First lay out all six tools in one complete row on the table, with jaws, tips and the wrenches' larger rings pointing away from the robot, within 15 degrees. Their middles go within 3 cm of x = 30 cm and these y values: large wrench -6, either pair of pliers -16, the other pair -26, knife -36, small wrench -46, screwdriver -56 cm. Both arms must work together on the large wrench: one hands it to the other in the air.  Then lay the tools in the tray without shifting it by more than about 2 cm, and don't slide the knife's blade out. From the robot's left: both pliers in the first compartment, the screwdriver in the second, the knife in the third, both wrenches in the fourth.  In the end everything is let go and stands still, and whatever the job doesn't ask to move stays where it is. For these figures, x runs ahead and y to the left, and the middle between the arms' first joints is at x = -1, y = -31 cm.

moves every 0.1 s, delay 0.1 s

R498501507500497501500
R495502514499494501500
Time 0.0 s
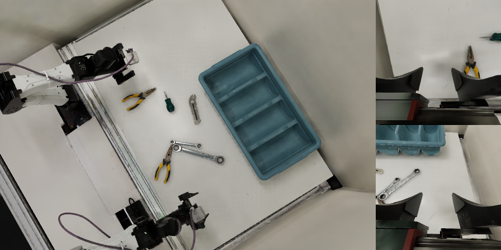C584 R521800209586533538542495409085 L444808353557574536539514409085

R491505527498489503500
R487505538498484503500
R489503536498485503500
R491499537499486501500
R493493540500485500500
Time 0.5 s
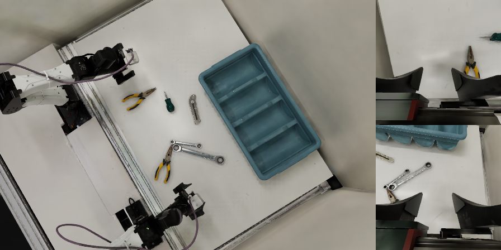C584 R516807219575542551557495418085 L444808353557574536539514409085

R494488543501485498500
R494485546501484498500
R495481548503483497500
R496479548503484496500
R495481550503483497500
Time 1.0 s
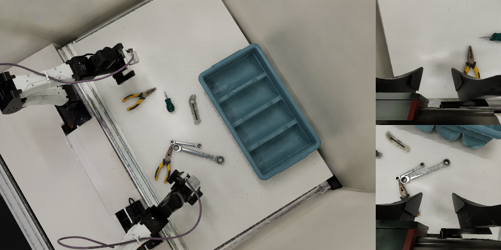C584 R510812234560551562574496432085 L444808353557574536539514409085

R493482552503481497500
R493482551504481497500
R492481553504481497493
R491482555504480498493
R490483554504480498495
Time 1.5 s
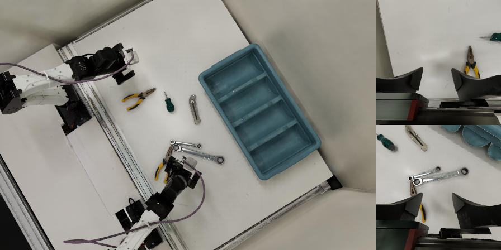C584 R505815249543557570586497450082 L444808353557574536539514409085

R490484554503480498500
R488486554503479499500
R489485550503481499500
R488487551503480499493
R486488551502479499493
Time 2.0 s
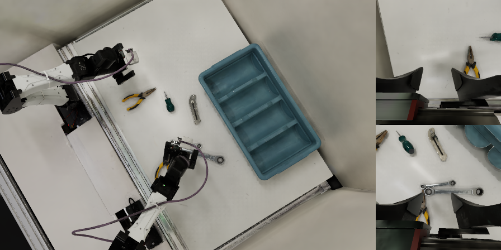C584 R500817266525560576595498470078 L444808353557574536539514409085

R487488544502482499494
R485490545501481500500
R483493543499481500500
R486493535500484500500
R484495535499484501495
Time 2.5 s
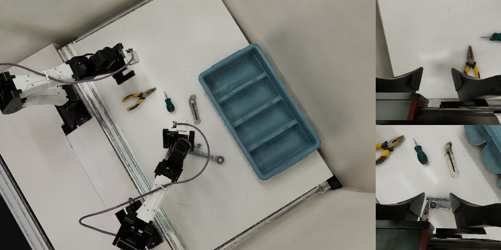C584 R497817282509562578600498490072 L444808353557574536539514409085

R483496533498483501495
R483495539498482501495
R482495541498481501500
R481497535498482502500
R483497530498484502500
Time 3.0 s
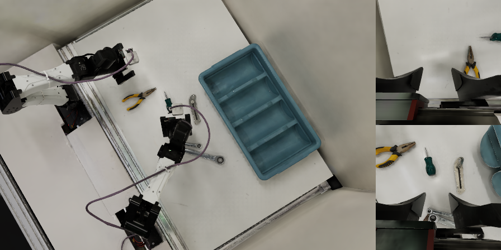C584 R493819295494565575600499508066 L444808353557574536539514409085

R485496521499487501500
R486496517499489501500
R486496515499490501500
R488494517500490501500
R489494517500491501500
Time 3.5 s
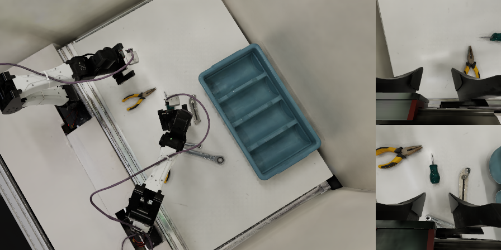C584 R490821302486568572598500519066 L444808353557574536539514409085

R489495514500492502500
R489494513500492502500
R490493511501493502500
R489494511501493501500
R489494512501493501500
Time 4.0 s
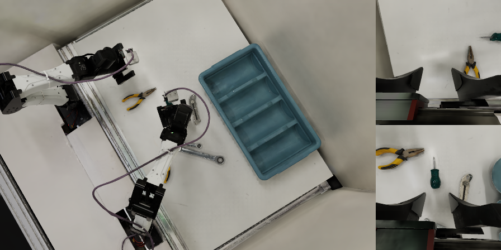C584 R488823305481569570597501525066 L444808353557574536539514409085

R490493512501494501500
R491492510501495502500
R492492507502496502500
R493491505502496502500
R493491506502497502500
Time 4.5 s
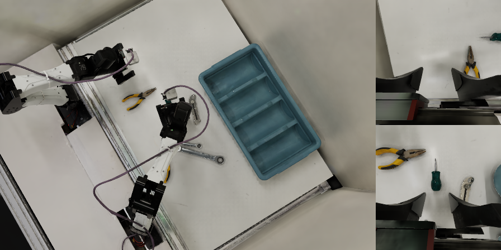C584 R487823307479570568596501527066 L444808353557574536539514409085

R493491506502497501500
R494492506502497501500
R495494504
R497497501
hold
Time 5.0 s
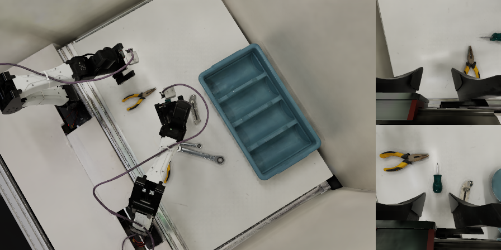C584 R486821308477568569595502530066 L444808353557574536539514409085

hold
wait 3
R499504506
R498508511
R496513516
R495517519
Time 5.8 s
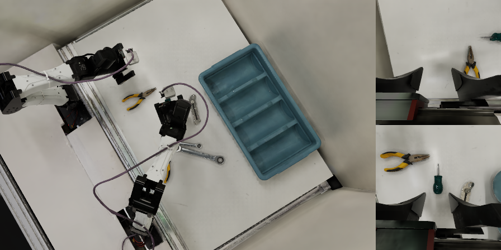C584 R485822309475569568595503531066 L444808353557574536539514409085

R497518516
R500516515
R503512511502503499500
R504510509502503499500
R505508507502503498500
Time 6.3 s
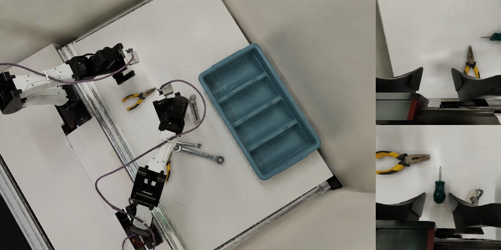C584 R483830313473570567594504533066 L444808353557574536539514409085

R504508506502503498500
R504506505502503499500
R503505503501503499500
R503505501500503499500 L502501494499499499500
R502505500500503499500 L503503487
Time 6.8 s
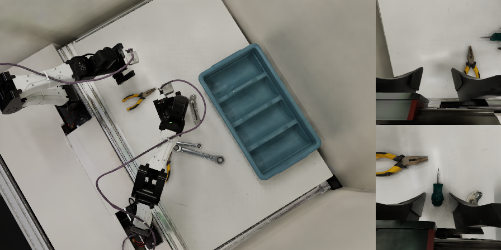C584 R483831314474568568594503533066 L444808353557574536540514409085

R502505500500503499460 L506506476497497498500
R502505500500503499460 L509507468497496497500
R502506499499503499460 L510505468496493496494
R501507497499502500467 L510503471497491494494
R500506496499501500468 L510501476497490494491
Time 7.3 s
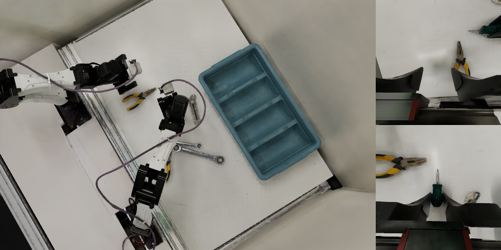C584 R484831316476568570595501532034 L446812341556576531537510408082

R500506496498501500468 L510502478498490494495
R499506494 L511501480498490494493
R499506493497500500490 L511502482498490494500
R499500493497500500490 L510502485498491494495
R499495494497500500490 L510501488499491494500
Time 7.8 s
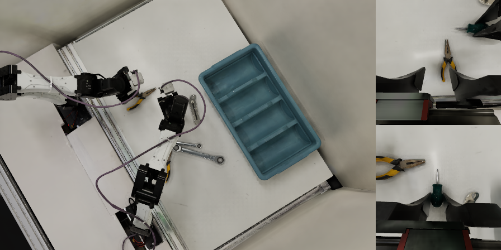C584 R484831316477566571595501531034 L449815331557576531541506409072

R499487494497500500490 L509500492500492494500
R499482494497500501490 L508499495500493495500
R499477494497500501490 L507498498500494495500
R499473496 L507497500501495496500
R500471498 L506497500501496496500
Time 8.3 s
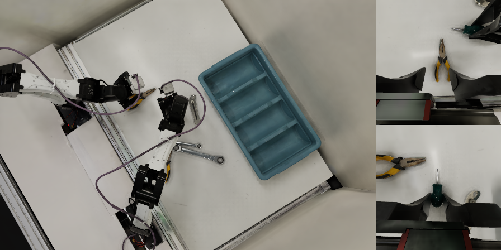C584 R484831315476568569595502530034 L450816326557576532546503411070

R500471500 L506497501501496497500
R501468502 L506497500501496496500
R501466504503499499490 L506497500501496497500
R502463506504499499490 L507497498501497496500
R502460507505499499490 L507497499501497497500
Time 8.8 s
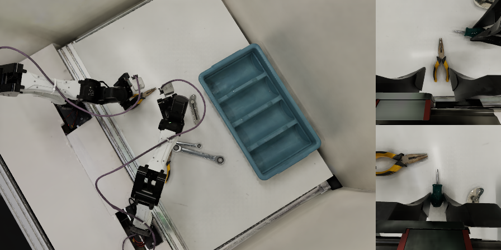C584 R483831312476572566595505530034 L450816325557575532547502412070

R502460509506499499490 L506496500501497496500
R503461511507499498490 L506496502501497497500
R503461512508499498490 L506495502502497496500
R503461513509499498490 L506495503502497497500
R503461513509499498490 L506495503502497497500
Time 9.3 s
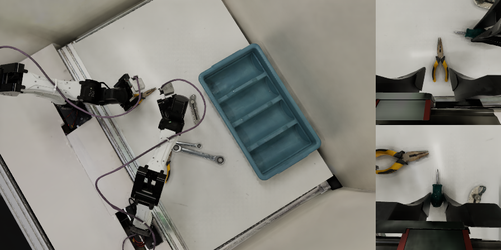C584 R483831311475573563595506530034 L450817325557575532547502412070

R503461513509499498490 L505496502501498497500
R503462514509499498490 L505496502501499497500
R503468513509499498490 L504496500
R502481508506499499490 L502497500
R499498502
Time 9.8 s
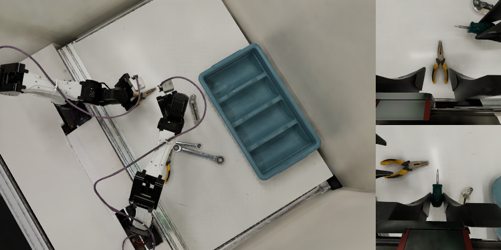C584 R484820314477569569595502530034 L451816325559573535549502413070

R499508500
R499510500
R499509500
R499509500
R499510500
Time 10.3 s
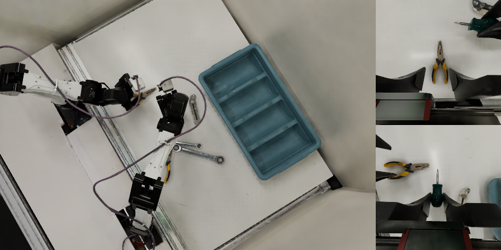C584 R484818315477568570595501530034 L451816325559573535549502413070

R500510499
R500510498
R500510498
R500507497
R500504498
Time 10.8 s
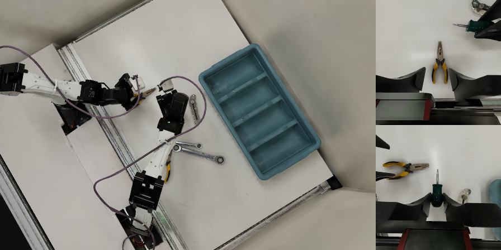C584 R484820315476568570595502531034 L451815325559573535549501413070

R500502498
R500501498
R500501498
R500501498
hold
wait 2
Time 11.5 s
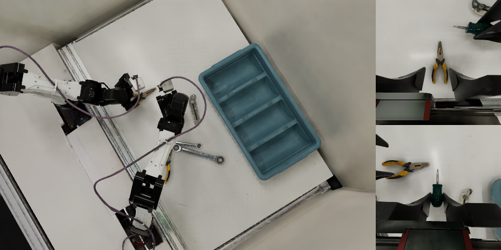C584 R484821315476568569595502531034 L451815325559573535549501413070

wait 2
R503497495500503500490
R505496490500505500490
R510493477500512500490
R516483468501518499490
R518472476504518498490
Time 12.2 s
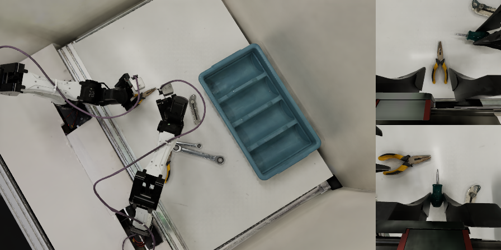C584 R483826309476572566596506528034 L451815325559573535549501413070

R524464479507521496490
R526466479508523496490
R522478476505522497490
R523481470503524498490
R526480471504525497490
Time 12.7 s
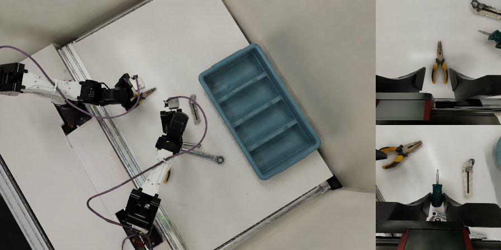C584 R488821296492571570600504507034 L451815325559573534549501413070

R523481473504522497490
R525481470504524497490
R526481470504525496490
R523485472504523497490
R524487469503524497490
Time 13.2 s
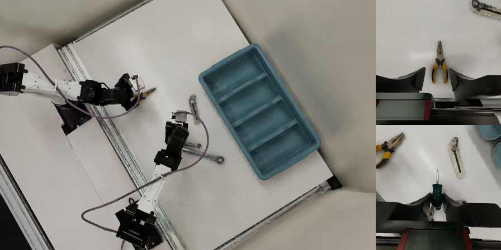C584 R494819282510571569599503484034 L451815325559573534549501413070

R526487467504525497490
R524489471503523497490
R525490467503524497490
R526490466503525497490
R522493469503523497490
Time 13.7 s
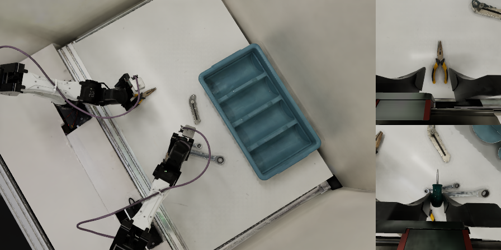C584 R500818269526571566592502461034 L451815325559573534549501413070

R524494465502525497490
R524495464502525497490
R521496471502521497490
R523497468502522497490
R523497467502523496490
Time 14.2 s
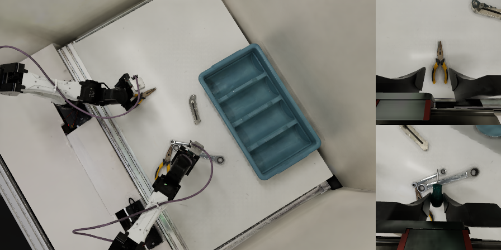C584 R506818255541571558580502441034 L451815325559573534549501413070

R524499462502525497490 L506504502
R525499460502526496490 L512509503
R524500464502524496490 L519514505
R521503468501522496490 L525516507
R518508475501518496490 L527515507
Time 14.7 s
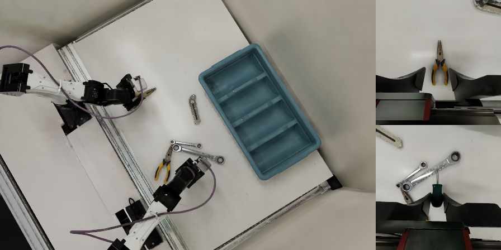C584 R511821241553571546564502423034 L453819326557575534549503413070

R516510481501515496490 L528512505499500495500
R514506488502511496490 L524505503499501494500
R513505493502509496490 L519504502500500494500
R512505497502507495490 L515504501500500495500
R511507498501506496490 L512507501500500496500
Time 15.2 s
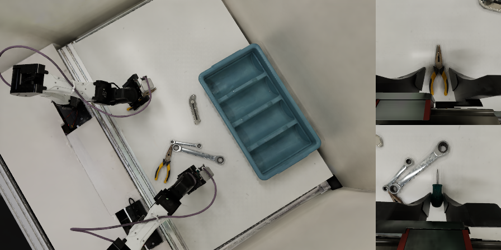C584 R513826235558571540556502417034 L458824327557575534548503412070

R510508498500506496490 L507510501
R510506499501506496490 L505510501
R510504499501506496490 L502511501
R510504498501506496490 L501512501
R509504498501505496490 L500513500
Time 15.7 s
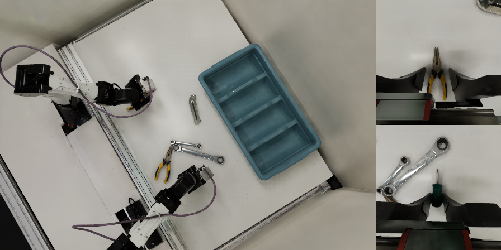C584 R513830235559570540555502416034 L460827327558574534548502412070

R509502498501505496490 L501510500
R509500498500505497490 L502507500
R508499497500505497490 L500507501
R508499497499505498490 L499507501
R507499497499505498490 L498507501
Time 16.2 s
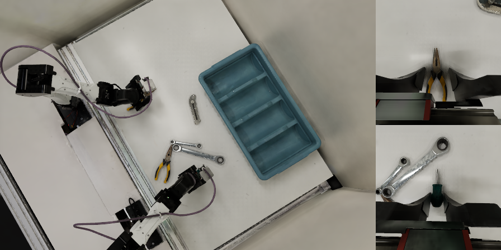C584 R514831235560569541555502416034 L460828327559573534548501412070

R507499496499505498490 L498507500
R506499497499505498490 L497507501
R505499497499504499490 L496507501
R503499498 L495506501
L494507501500499503500
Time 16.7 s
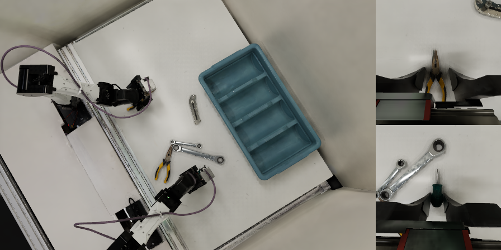C584 R515831234562568538551501414034 L461828327561572534548500412070

L493506500500499503500
L493506500500499503500
L493506500500500503500
L493506500500500504500
L495503501500500504460
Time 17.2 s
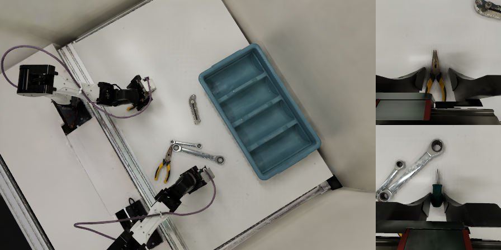C584 R516831234563568537550500414034 L462828327562571534548500412070

L497500502500500504460
L497500502500500504460
L500500500500500500466
L500500500500500500466
L500500500500500500466
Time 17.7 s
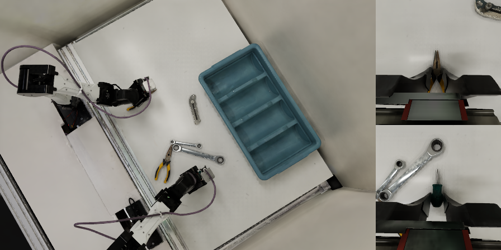C584 R516831234563569537550500414034 L462828327562571534549500413034

hold
R500499501501499499517
R500499501501499499517
R500499501501499499516
hold
R500494501
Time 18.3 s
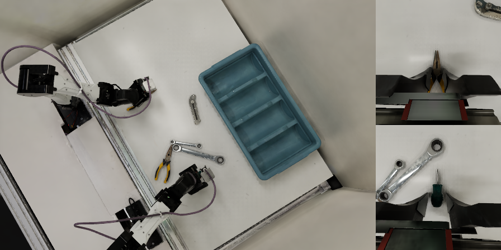C584 R516831234563569537550500414050 L462828327562571534549500413034

R500489501
R500476501
R501463502
R502459505499502502500
R500463505497504505500
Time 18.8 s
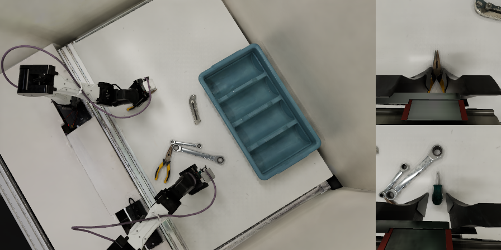C584 R517824235564567538550501414050 L462828327562571534549500413034

R497481505493510511500 L500494500
R494496504490515516500 L500488500
R493507506489519519500 L500473500
R494510505489522520500 L500458500
R494507500491518515500 L502458500
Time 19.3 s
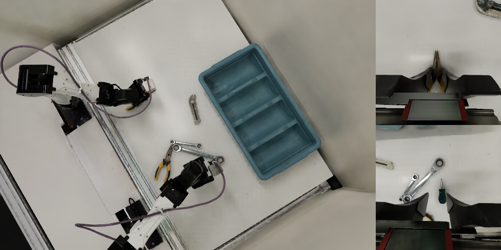C584 R519814241560575528540502408050 L460828327559573535549502413034

R494505500492519514500 L517449500500499495490
R493505502492520515500 L527446501500498493490
R495504507493522518500 L538452502499496493490
R496505510493523519500 L545460503499495493490
R493507507493523521500 L540482504499494494490
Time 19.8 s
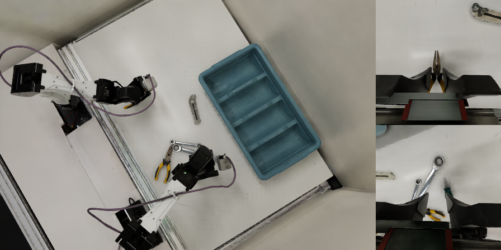C584 R521815246550586511519502402050 L462818327555576535549504413034

R490508506494524522500 L533497505500494495490
R489509506496524523500 L525502505500495493490
R488509505497523523500 L526497505500496489490
R487507500497518518500 L528487505501496486490
R487507500497516517500 L526487504501497485490
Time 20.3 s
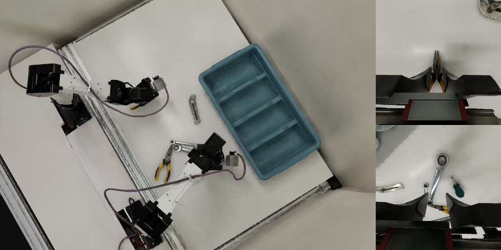C584 R522817253532595499494501400050 L466825327548580535550508414034

R486508500498514516500 L523489504501497487490
R489508501498513515500 L521490504501497487490
R490510500498512513500 L521490504501497488490
R490510499498511512500 L522488504501497488490
R490509500498509511500 L520490504501497489490
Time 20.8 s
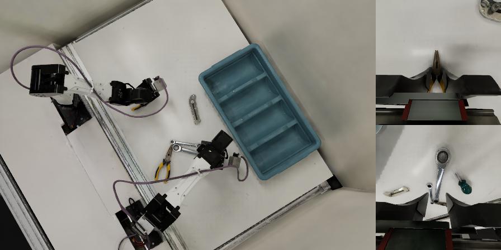C584 R521819255520598496479501402050 L468828328551579535551506414034

R490509500499508510500 L517493504501497490490
R491510500498507509500 L514495504501497492490
R491508497498506508500 L512495503501497493490
R491505496498504507500 L509495503501497494490
R492503495497503505500 L507495503501498495490
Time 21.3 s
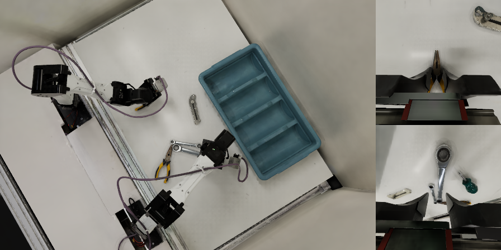C584 R520822257513599497472500404050 L471828328555576536552503414034

R492501495497502505500 L506495503501498496490
R492502495497502504500 L505495503501498497490
R492502495497502504500 L505495503501498497490
R492503495497502504500 L505496503500498497490
R494502495497501503500 L505496503501498497490
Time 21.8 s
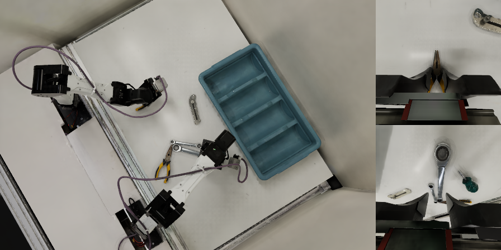C584 R519822257511599496471499404050 L471828328556575536552502415034

R496502497 L505495502
L504496502
L503496501
R501499501 L503496501
R502499501 L503496500
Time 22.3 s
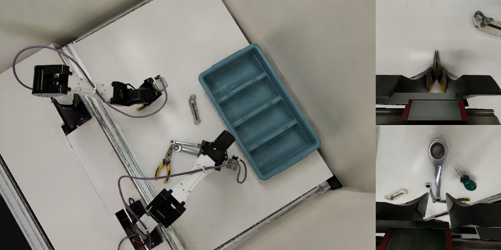C584 R518823255508599493470496405050 L471828328556574537554502416034

L503496500
L503496500
L503496499
L503496499
L503496499
L503497499
L503497499
R502507499 L503497499
R504514498 L503497499
R505522497500500500500 L503497499
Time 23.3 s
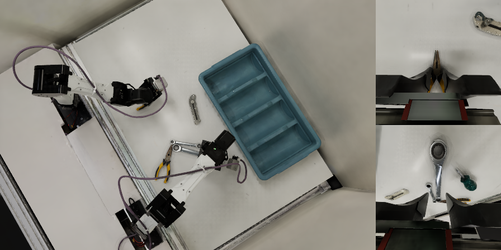C584 R518822256509599494470497405050 L471828329556574538554503416034

R505529495 L502497499
R501527492 L502497499
R500526493 L502497500
R499521495 L502497500
R499519496500499500500 L502498500
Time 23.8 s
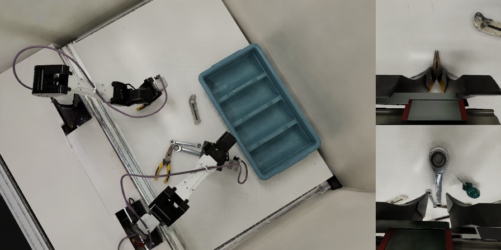C584 R520829256509599494468497405050 L471828329556574538554503416034

R497520496 L502498499
R497519495 L502498499
R497519495 L501498499
R497519495 L501498500
R496519495 L501498500
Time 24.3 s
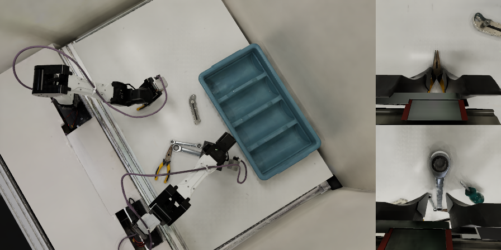C584 R521833256510599495468499405050 L472828329556574538554502416034

R496516494 L501498500
R496513494 L501498500
R496510494 L501498500
R495509494 L501498500
R495509494 L501498499
R495509493 L501498500
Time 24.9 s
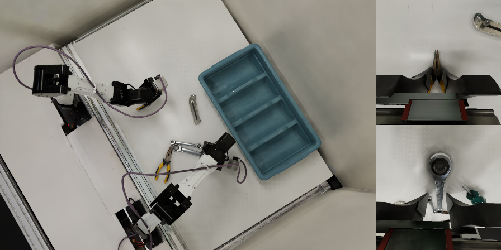C584 R521835256510599495468499405050 L472828329556574538554502416034

R495509493
R495509493498500502500
R495509494498500502500
R495509493497500502500
R495509493497500502500
